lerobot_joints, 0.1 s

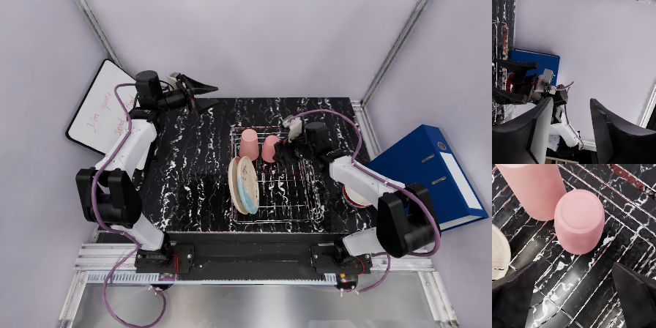R joints 20 84 50 -1 -18 -11, 360 -119 136, 63 56 -54, 66 -75 -2, 86. L joints -4 96 81 2 54 -89, 427 122 354, 52 -85 -12, 19 -2 98, 42. Camera -120 11 854, 51 1 -86, 0 -100 -1
{"right_j1.pos": 20.3, "right_j2.pos": 84.0, "right_j3.pos": 49.6, "right_j4.pos": -1.1, "right_j5.pos": -17.8, "right_j6.pos": -10.6, "right_grip.pos": 99, "left_j1.pos": -3.9, "left_j2.pos": 95.6, "left_j3.pos": 81.2, "left_j4.pos": 2.2, "left_j5.pos": 54.3, "left_j6.pos": -89.2, "left_grip.pos": 49}

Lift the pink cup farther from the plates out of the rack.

{"right_j1.pos": 20.7, "right_j2.pos": 83.8, "right_j3.pos": 50.7, "right_j4.pos": -0.7, "right_j5.pos": -16.4, "right_j6.pos": -10.1, "right_grip.pos": 100, "left_j1.pos": -3.9, "left_j2.pos": 95.6, "left_j3.pos": 81.2, "left_j4.pos": 2.2, "left_j5.pos": 54.3, "left_j6.pos": -89.2, "left_grip.pos": 48}
